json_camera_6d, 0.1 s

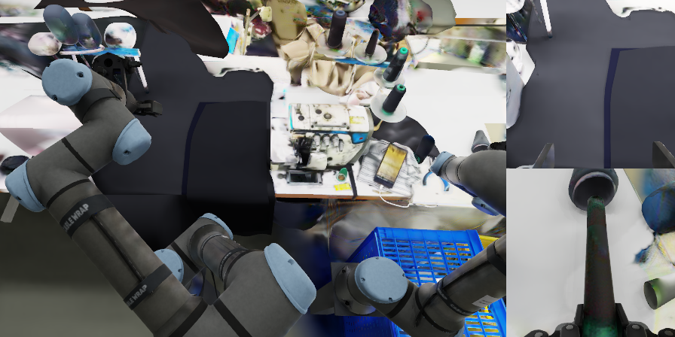R 842 31 1118, 32 14 94, 90 26 -35, 30. L -302 -147 808, 2 -1 100, 100 0 -2, 87. Camera 1067, -2 -47 -88
{"right": {"position": [0.842, 0.031, 1.118], "rotation": [0.292, -0.955, 0.041, 0.901, 0.261, -0.346], "gripper": 0.030}, "left": {"position": [-0.302, -0.147, 0.808], "rotation": [-0.004, -1.000, -0.010, 1.000, -0.004, -0.023], "gripper": 0.087}}

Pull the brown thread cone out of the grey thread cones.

{"right": {"position": [0.841, 0.027, 1.107], "rotation": [0.290, -0.956, 0.043, 0.903, 0.259, -0.342], "gripper": 0.000}, "left": {"position": [-0.288, -0.145, 0.811], "rotation": [-0.004, -1.000, -0.010, 1.000, -0.004, -0.023], "gripper": 0.085}}
